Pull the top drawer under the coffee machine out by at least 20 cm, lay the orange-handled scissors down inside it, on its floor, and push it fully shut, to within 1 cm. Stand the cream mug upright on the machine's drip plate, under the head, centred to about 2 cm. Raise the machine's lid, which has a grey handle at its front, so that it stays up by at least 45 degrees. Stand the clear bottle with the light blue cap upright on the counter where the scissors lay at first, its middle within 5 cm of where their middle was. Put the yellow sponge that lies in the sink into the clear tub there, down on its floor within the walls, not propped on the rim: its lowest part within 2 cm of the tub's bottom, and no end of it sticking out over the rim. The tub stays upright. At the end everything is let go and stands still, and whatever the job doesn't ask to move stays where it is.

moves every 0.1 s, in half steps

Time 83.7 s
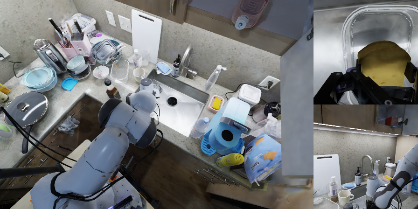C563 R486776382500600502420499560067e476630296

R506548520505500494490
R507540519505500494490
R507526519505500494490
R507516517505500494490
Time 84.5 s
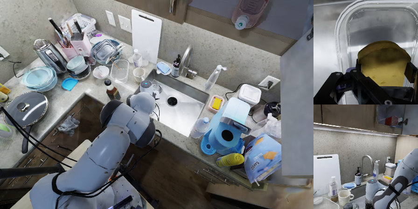C563 R487781384501600503420500560070e475636297

R503506508504500495512
R500504504504500497506
hold
hold
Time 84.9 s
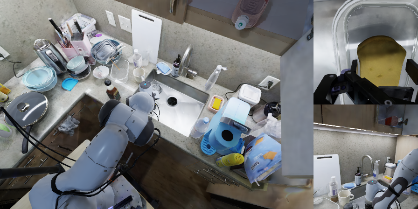C563 R487782385503600504419500559079e474636298

hold
hold
hold
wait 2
R498486499
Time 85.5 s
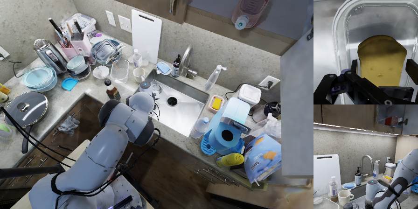C563 R487782385503600505420500559079e474636298

R498472499
R499436497
R497400496
R497368496499492502500
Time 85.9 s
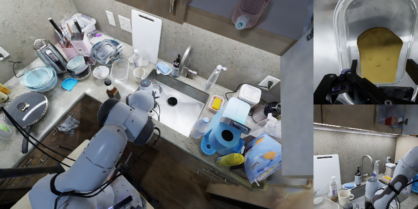C563 R488776388504600507420499560079e474632298

R494346495501486503500
R498348499504468502500
R501358503508454502500
R504372511513440500494
